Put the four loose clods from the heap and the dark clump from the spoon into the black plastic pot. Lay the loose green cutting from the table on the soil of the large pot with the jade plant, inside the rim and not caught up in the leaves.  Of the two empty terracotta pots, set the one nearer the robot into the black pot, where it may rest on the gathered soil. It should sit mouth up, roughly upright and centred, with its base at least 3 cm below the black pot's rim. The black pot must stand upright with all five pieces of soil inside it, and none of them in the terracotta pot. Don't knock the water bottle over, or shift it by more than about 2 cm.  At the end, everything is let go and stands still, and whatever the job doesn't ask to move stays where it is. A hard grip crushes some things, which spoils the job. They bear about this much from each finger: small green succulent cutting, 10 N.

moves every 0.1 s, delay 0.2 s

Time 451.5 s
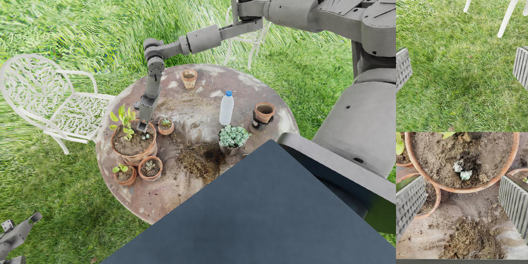C555 R449659372470595511524497597063e538558389 L319720293455568558580501561080e401629199 E464554

hold
hold
hold
hold
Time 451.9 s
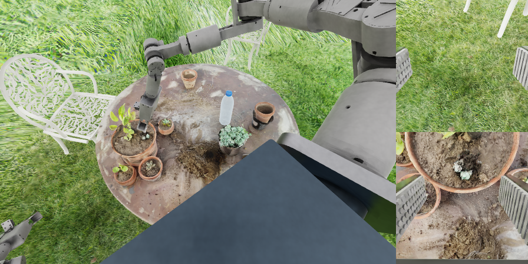C555 R449659372470595511524497597063e538558389 L319720293455568558580501561080e401629199 E464554

hold
hold
hold
hold
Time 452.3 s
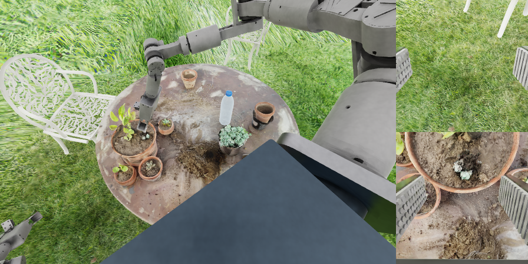C555 R449659372470595511524497597063e538558389 L319720293455568558580501561080e401629199 E464554

done
